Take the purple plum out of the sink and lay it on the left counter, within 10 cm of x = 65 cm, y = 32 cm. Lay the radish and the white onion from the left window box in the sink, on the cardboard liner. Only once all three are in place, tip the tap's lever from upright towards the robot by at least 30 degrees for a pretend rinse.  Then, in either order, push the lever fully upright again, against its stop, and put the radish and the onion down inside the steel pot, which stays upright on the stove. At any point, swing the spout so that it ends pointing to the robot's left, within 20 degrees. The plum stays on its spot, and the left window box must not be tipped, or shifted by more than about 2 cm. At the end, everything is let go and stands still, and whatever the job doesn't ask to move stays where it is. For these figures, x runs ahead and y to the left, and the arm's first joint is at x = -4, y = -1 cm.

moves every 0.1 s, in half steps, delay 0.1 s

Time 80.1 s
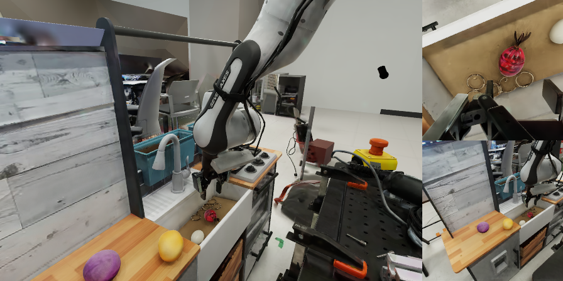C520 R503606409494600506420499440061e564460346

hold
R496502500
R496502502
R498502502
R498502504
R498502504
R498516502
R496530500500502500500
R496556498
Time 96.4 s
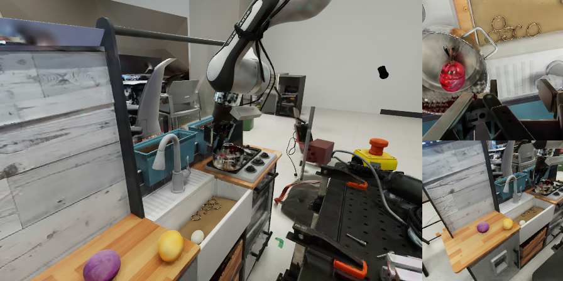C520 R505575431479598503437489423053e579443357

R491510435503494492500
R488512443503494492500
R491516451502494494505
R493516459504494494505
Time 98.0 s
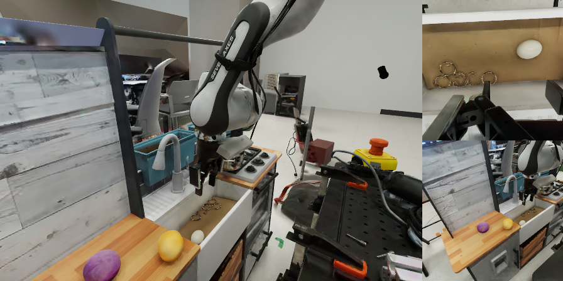C520 R498594396492600501444496417067e566447344

R472546474504494496500
R471544480504494496500
R473540482504494498500
R475536486504494498500
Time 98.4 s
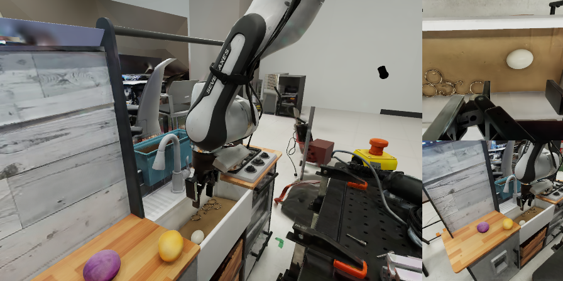C520 R497600390495600501446497416067e563451341

R478528492
R480524497
R480522497
R480524495
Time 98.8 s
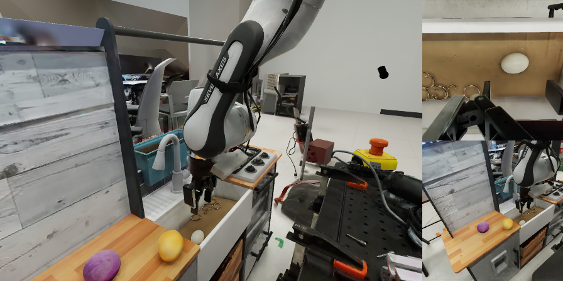C520 R496603388496600501447498415067e561453340

R478526492504496498500
R478526492
R478524494
R482520499
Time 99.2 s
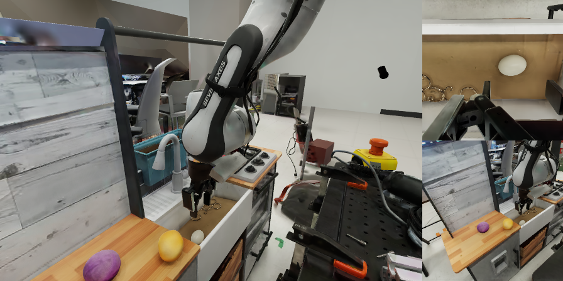C520 R495604386496600501447499415067e560454339

R484516503
R486514505
R486512505
R486512503
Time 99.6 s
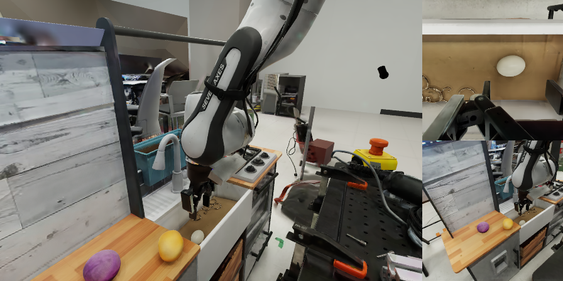C520 R495605386496600501448499415067e560455339

R488512501
R490510499
R492506497
R496502498
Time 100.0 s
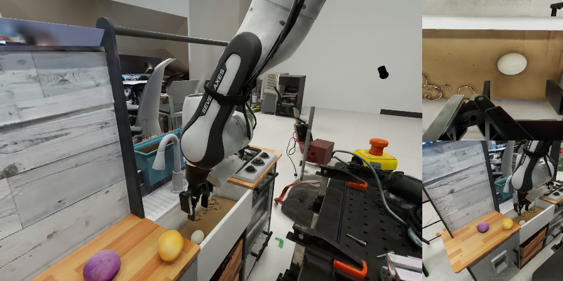C520 R493607387497600503449501414067e560457339

R498498498
R500496498
R500496498
hold
R502498498
R502498498
R502498500
R502498500
R504498500
R502512498498500500505
R500526498498500500505
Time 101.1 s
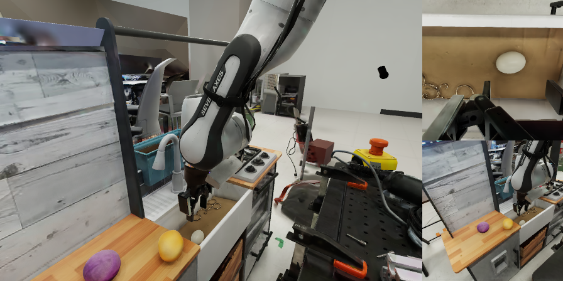C520 R493607386496600503449500414067e559458339

R498552496498500500509
R496574498
R494566500
R492568503
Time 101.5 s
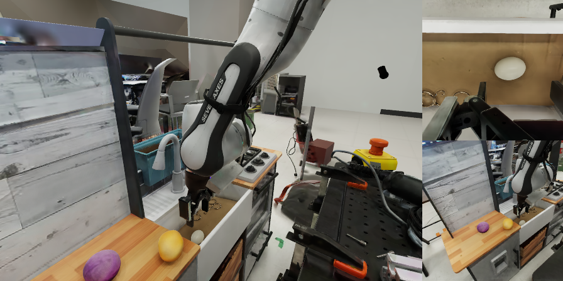C520 R494613385497600501448500414076e559462340

R489562507
R487556509
R487552507
R487548507
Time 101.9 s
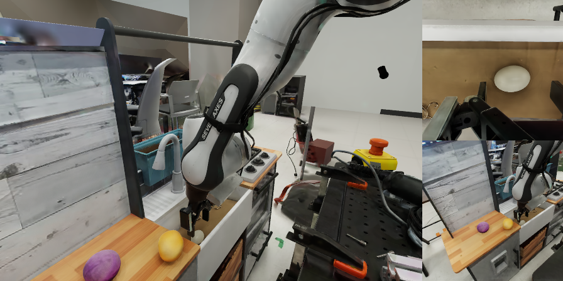C520 R494620385497600501448499414076e559470340

R489542507
R489532507
R491530507
R492528505
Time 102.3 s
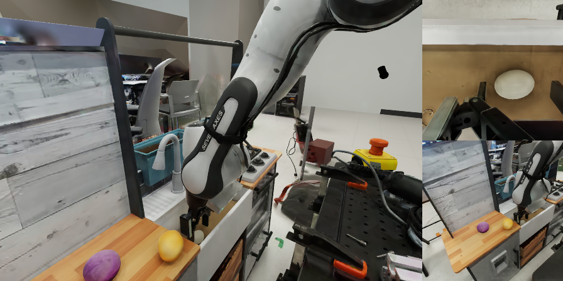C520 R493625385497600501448499414076e559474340

R492528505
R492530503
R494524504
R494518504
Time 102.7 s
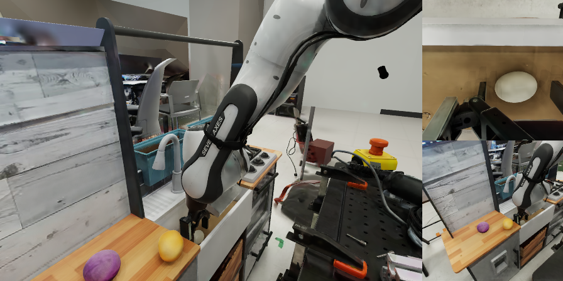C520 R493627385497600501448499414076e559477340

R494514504
R494510504
R496508504
R496508502
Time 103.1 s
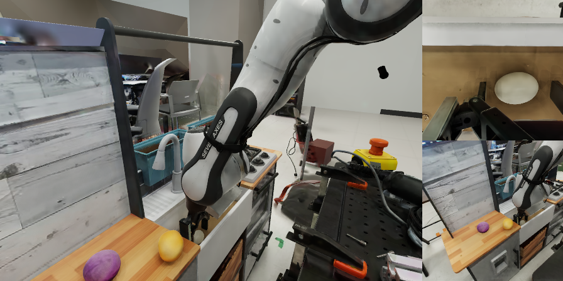C520 R493628385496600502448499414076e559478340

R498508502
R498506502
R500504500
hold
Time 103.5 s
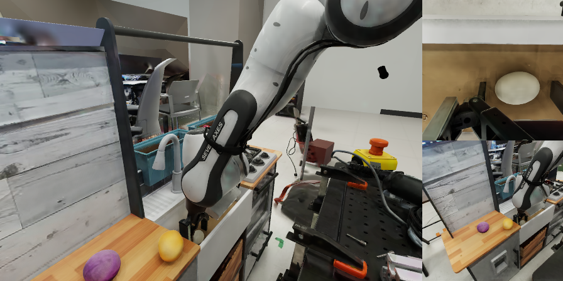C520 R492629386496600502448500414076e560479340

hold
hold
hold
R500498500500500500460
R500498500500500500460
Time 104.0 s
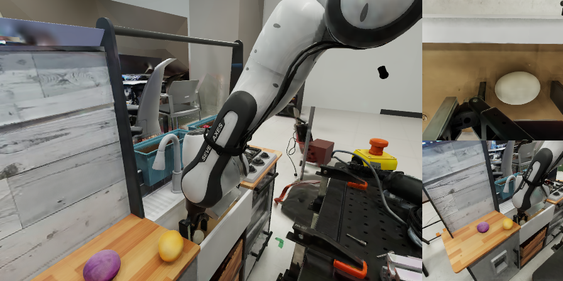C520 R492629386496600502448500414072e560480340

R502498500500500500460
R502498500500500500460
R502500498500500500460
R502500496500498498460
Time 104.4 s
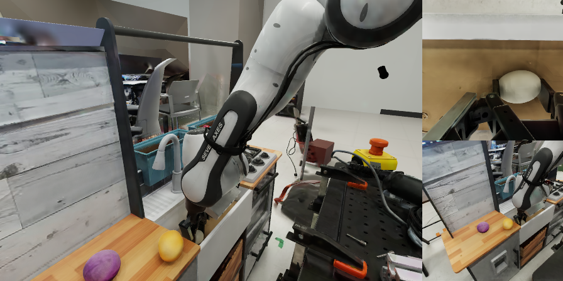C520 R492629386496600502448500414048e560480340

R502500496500498498460
R502500496500500498460
R504500496
R504500496
R504500496
R504500496
R502486496
R502470496
R504444498
